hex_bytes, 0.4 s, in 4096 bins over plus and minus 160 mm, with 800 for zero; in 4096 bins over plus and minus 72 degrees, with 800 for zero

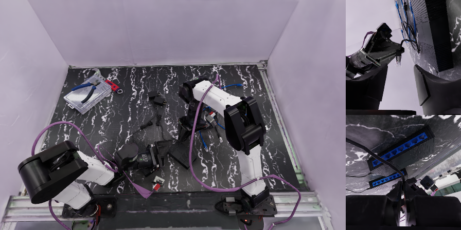R 36 761 362, -14 88 -46, 47 -35 -81, 3. L -21 753 331, 91 27 33, -32 94 11, 48. Camera 843, 0 84 53, 100 0 0

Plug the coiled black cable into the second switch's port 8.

800800800800800800FFF7EF8038357FF7FC7FA718
